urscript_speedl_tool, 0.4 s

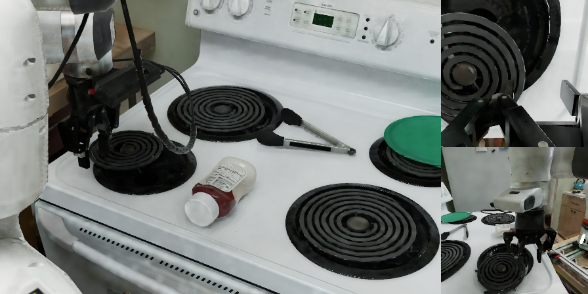R -227 650 1007, -1 100 -4, -50 -4 -87, 55. Camera 687, 0 53 85, 100 0 0

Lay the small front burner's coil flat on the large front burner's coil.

speedl(in_tool([0.007, 0.020, 0.025, -0.06, 0.00, -0.10]), a=5)
rq_move(94)
